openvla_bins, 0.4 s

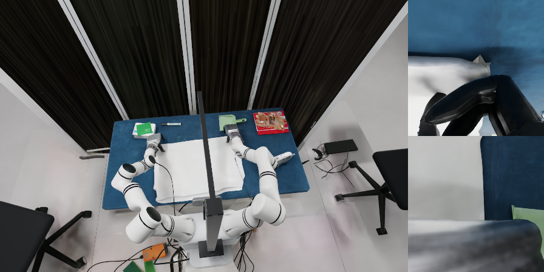R 146 7 1527, -40 52 75, -14 -85 51, 64, tips -26 87 126, -38 139 141, -42 82 97, -58 80 89, -63 82 58. L -259 59 1499, 50 38 78, -14 -85 51, 76, tips 11 77 137, 23 139 147, 29 81 92, 42 77 76, 60 72 74. Camera 1334, -2 -51 -86

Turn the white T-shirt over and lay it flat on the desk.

128 131 133 128 128 128 181 128 128 128 128 128 128 128 128 128 128 128 128 128 128 128 128 131 133 128 128 128 189 128 128 128 128 128 128 128 128 128 128 128 128 128 128 128
